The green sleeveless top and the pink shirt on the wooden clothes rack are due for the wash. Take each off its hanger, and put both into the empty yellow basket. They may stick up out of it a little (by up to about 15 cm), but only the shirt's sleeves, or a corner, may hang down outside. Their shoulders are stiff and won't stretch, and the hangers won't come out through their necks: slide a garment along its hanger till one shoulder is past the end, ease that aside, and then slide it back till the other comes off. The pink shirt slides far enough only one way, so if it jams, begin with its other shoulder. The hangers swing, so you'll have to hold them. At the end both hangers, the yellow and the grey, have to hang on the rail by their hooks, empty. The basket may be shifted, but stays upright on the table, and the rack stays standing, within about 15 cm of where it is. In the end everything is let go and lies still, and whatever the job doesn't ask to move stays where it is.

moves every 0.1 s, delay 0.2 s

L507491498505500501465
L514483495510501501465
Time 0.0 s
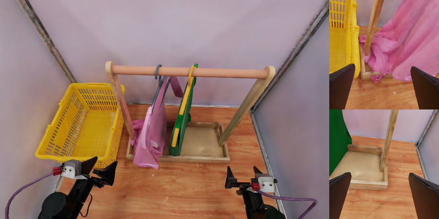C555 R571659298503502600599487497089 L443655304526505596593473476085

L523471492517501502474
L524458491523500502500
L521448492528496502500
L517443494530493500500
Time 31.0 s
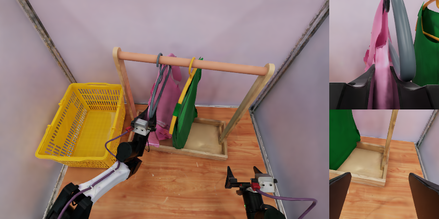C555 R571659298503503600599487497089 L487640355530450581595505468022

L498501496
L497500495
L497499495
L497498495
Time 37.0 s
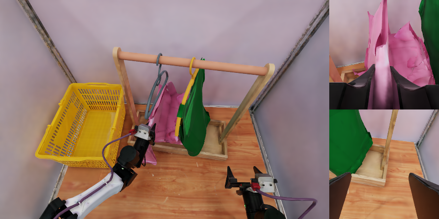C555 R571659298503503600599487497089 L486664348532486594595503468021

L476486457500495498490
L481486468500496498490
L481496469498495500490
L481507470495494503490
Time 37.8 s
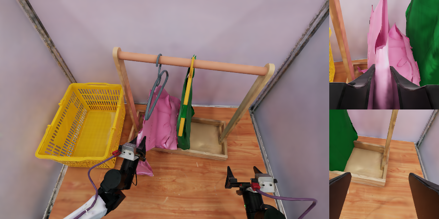C555 R571659298503503600599487497089 L474655327524478595597496475021

L482510469495494507490
L482511471495493508490
L483512472495493509490
L487515482494494510490
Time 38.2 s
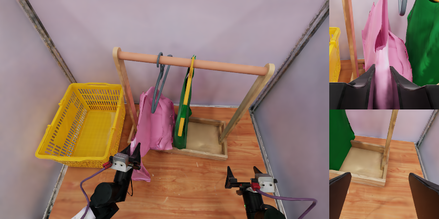C555 R571659298503503600599487497089 L470652318520476595597493478021

L489517487494494511490
L491519490494495511490
L493518488494496511490
L493516488495497511490
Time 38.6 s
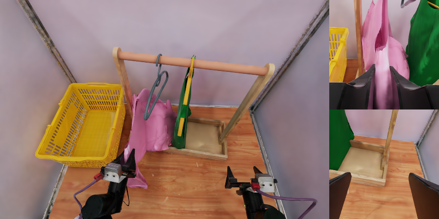C555 R571659298503503600599487497089 L466649312515475596598492482021

L494515491495497511490
L496516493495497511490
L497516494495497511490
L498516494495498511490
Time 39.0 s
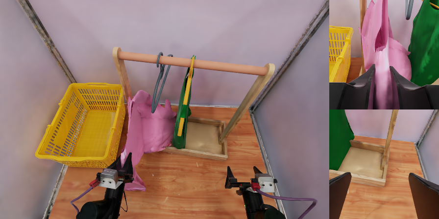C555 R571659298503503600599487497089 L464648308513475596599492485021

L498516493496498510490
L499516496496498510490
L500517498496499510490
L500515501496499510490
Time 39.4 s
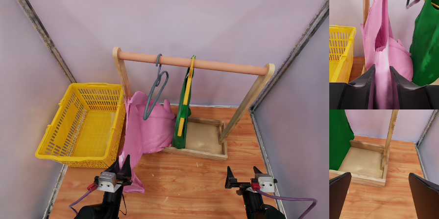C555 R571659298503503600599487497089 L463648305512475596599492486021

L501514501496500509490
L502514501496500509490
L502515501496500510490
L503515502496500510490
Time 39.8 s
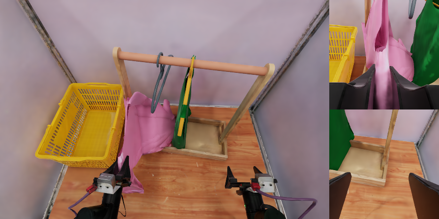C555 R571659298503503600599487497089 L462648305511475596599493487021

L503513501496500508490
L502511501497500507490
L502509501498500505490
L502506501499500503490
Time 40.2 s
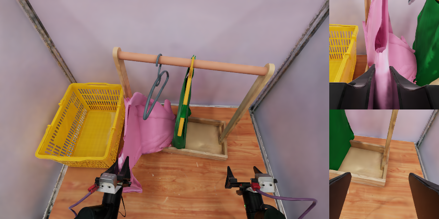C555 R571659298503503600599487497089 L462650305512478597599497487021

L501503501
hold
hold
L501498500
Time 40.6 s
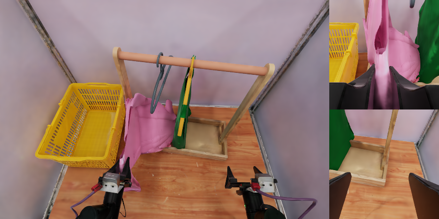C555 R571659298503503600599487497089 L463652305512480597599501487021

L500498500
L500498500
L500497500
L500497500
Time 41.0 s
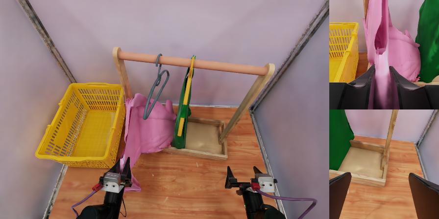C555 R571659298503503600599487497089 L463652305513480597599501487021

L500497500
L500497500
L500497500
L500497499
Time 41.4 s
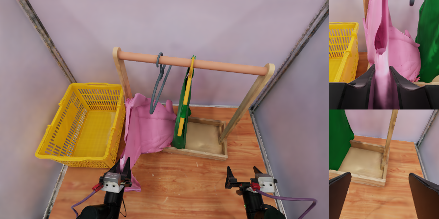C555 R571659298503503600599487497089 L463652305513480597599501487021

L500497499
L499497499
L499497499
L499497499
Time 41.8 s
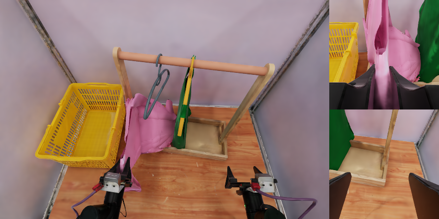C555 R571659298503503600599487497089 L463652305513480597599501487021

L499497499
L500497500
L500497500
L500498500
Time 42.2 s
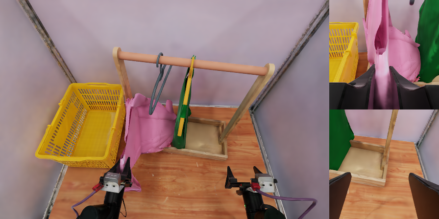C555 R571659298503503600599487497089 L463652305513480597599501487021

L500497499
L500497500
L500498500
hold
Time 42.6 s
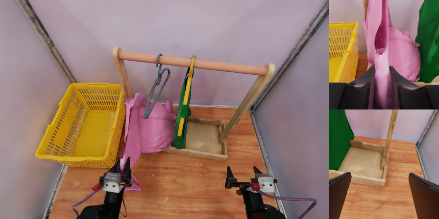C555 R571659298503503600599487497089 L463652305513480597599501487021

L500498500
hold
hold
hold
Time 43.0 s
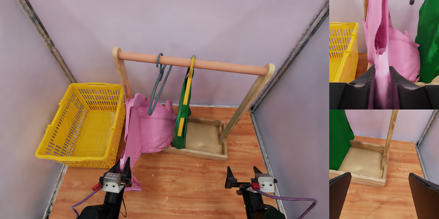C555 R571659298503503600599487497089 L463652305512479597599501487021

hold
hold
hold
hold
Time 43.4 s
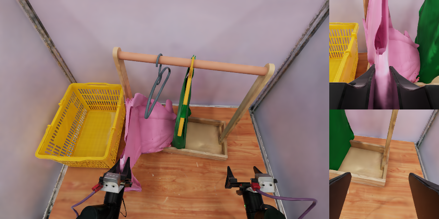C555 R571659298503503600599487497089 L463652305512479597599501487021

hold
hold
hold
hold
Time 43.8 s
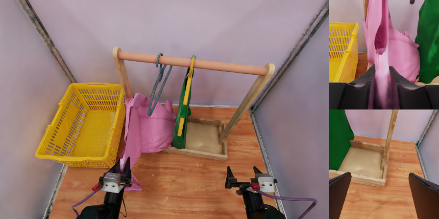C555 R571659298503503600599487497089 L463652305512479597599501487021

hold
hold
hold
hold
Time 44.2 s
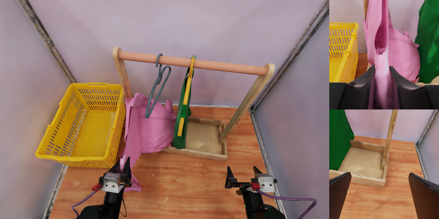C555 R571659298503503600599487497089 L463652305512479597599501487021

hold
hold
hold
hold
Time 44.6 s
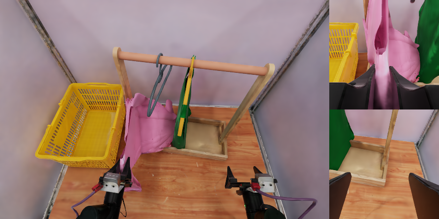C555 R571659298503503600599487497089 L463652305512479597599501487021

hold
hold
hold
hold
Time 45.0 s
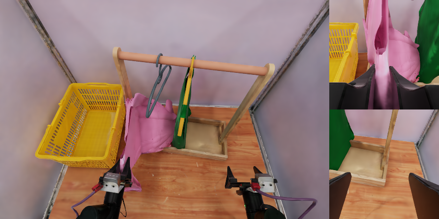C555 R571659298503503600599487497089 L463652305512479597599501487021

hold
hold
hold
hold
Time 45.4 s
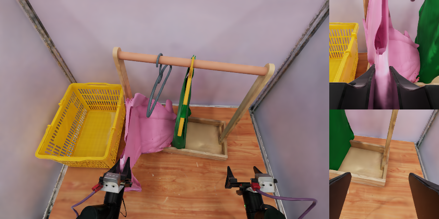C555 R571659298503503600599487497089 L463652305512479597599501487021

hold
hold
hold
hold
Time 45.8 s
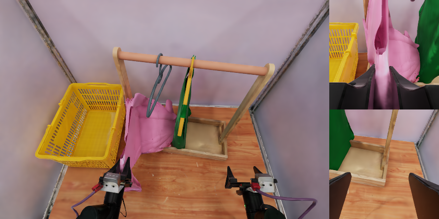C555 R571659298503503600599487497089 L463652305512479597599501487021

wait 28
L497484497499499500490
L494468493
L490449489498497500490
L486441487497496501490
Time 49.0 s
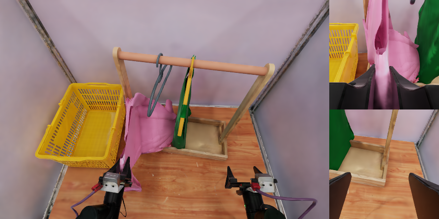C555 R571659298503503600599487497089 L463645304513478597599499486021

L482440487496494504490
L481443488495493506490
L481447490495492508490
L482449492495491509490
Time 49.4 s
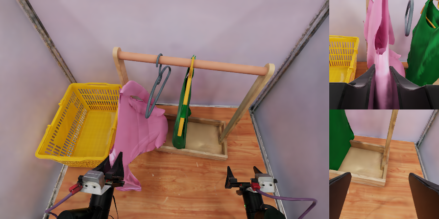C555 R571659298503503600599487497089 L459622300511476596599491487021

L484450495497490511490
L484450497498490511490
L483447499501491510490
L481444499502491510490
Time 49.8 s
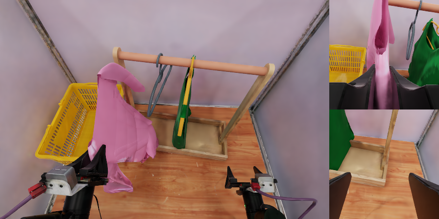C555 R571659298503503600599487497089 L453601297504476597599491493021

L481441499504491510490
L482440499506491510490
L484440499510492511490
L486438499515493511490
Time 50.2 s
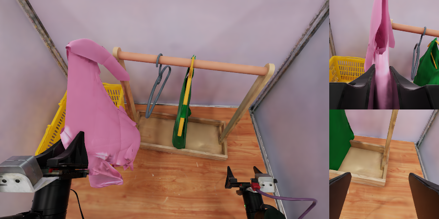C555 R571659298503503600599487497089 L445577296496470595600491502021

L488438497521494511490
L489438496526495511490
L492439494529497511490
L494439493531498511490
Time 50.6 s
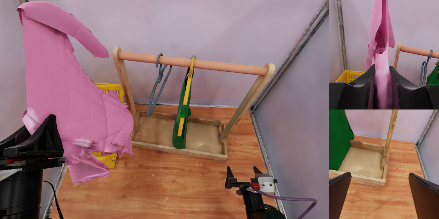C555 R571659298503503600599487497089 L438560295488456589599492509021

L490440492531500512490
L487442493531502512490
L486455496525505512490
L491468500518510512490
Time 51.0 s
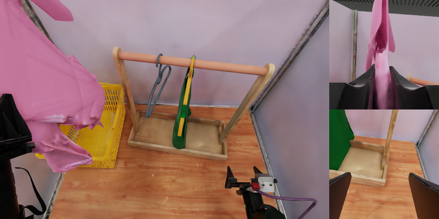C555 R571659298503503600599487497089 L425542291479431570598491520021

L510487508508515512490
L515497517502518510490
L516504525498519508490
L507506526497515506490
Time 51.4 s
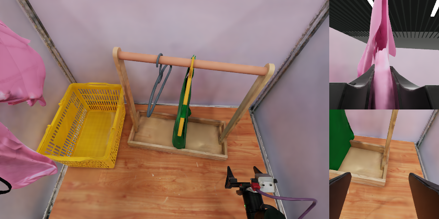C555 R571659298503503600599487497089 L418533285483419556598493520021

L503506523497514504490
L503505518497515502490
L502503512498513501490
L500501508499510500490
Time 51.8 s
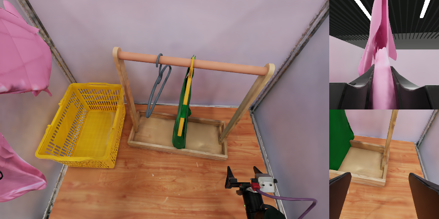C555 R571659298503503600599487497089 L416533290490418557599500516021

L499500505500509499490
L495500503501507498490
L492499502502505498490
L493498502502504498490
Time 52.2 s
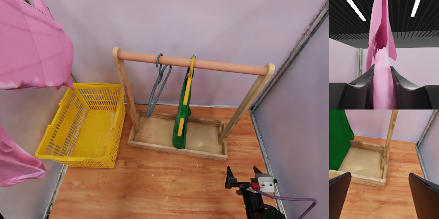C555 R571659298503503600599487497089 L415533292496419558600502510021

L495498502502503498490
L496499504502503497490
L495499503502501497490
L495499501502500497490
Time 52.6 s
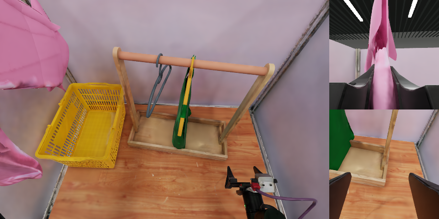C555 R571659298503503600599487497089 L415533292498419558600502506021

L494499500502500497490
L494499500502500497490
L495499501
L495501503
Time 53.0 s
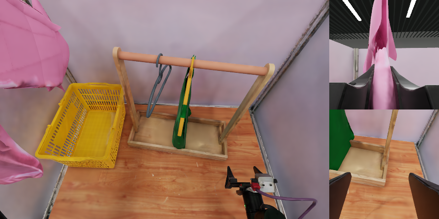C555 R571659298503503600599487497089 L415532292498418557600501505021

L495502504
L495503504
L495503504
L496502502
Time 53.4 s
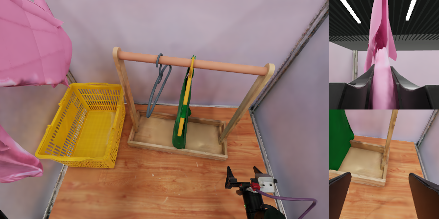C555 R571659298503503600599487497089 L415532292498418556600501505021

L497501502
L498501502
hold
hold
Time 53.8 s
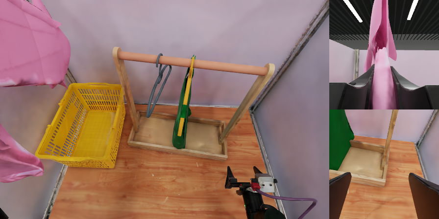C555 R571659298503503600599487497089 L414532292496418557600500506021

hold
hold
hold
hold
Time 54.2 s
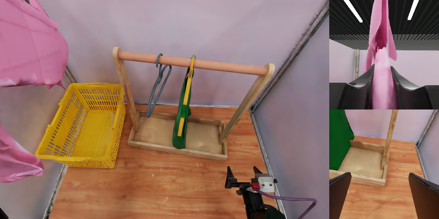C555 R571659298503503600599487497089 L414532292496418557600500506021

L494510510495501500490
L487520520490502500490
L488521522489503500490
L490526528487506500490
L493527529486509500490
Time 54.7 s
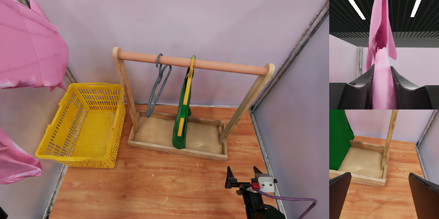C555 R571659298503503600599487497089 L409536296493421561600499510021

L489533534484509500490
L492526525487507501490
L495529526486508501490
L497531527485507501490
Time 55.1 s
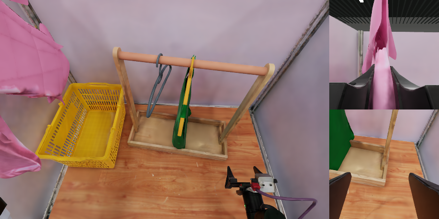C555 R571659298503503600599487497089 L403545306496431572600499505021

L496535529483507501490
L497529524486505501490
L495534526485504501490
L495537527484503501490
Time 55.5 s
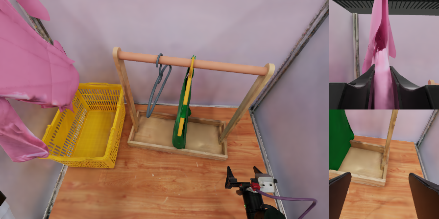C555 R571659298503503600599487497089 L402552312499440580600499500021

L496541528482502502490
L498532522486501503490
L498535523487501503490
L501537524487502503490
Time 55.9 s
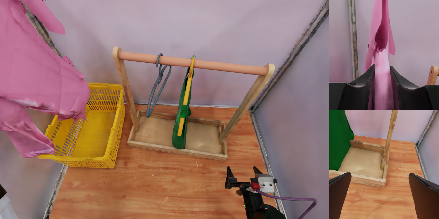C555 R571659298503503600599487497089 L399562319499452588600497499021

L502540527486503504490
L504531520489502504490
L504530521491502504490
L504534523492502504490
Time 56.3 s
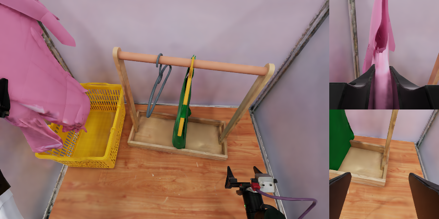C555 R571659298503503600599487497089 L397574327500465594600496499021

L503538526492502504490
L502528519494501504490
L503522516497500505490
L504520516498500506490
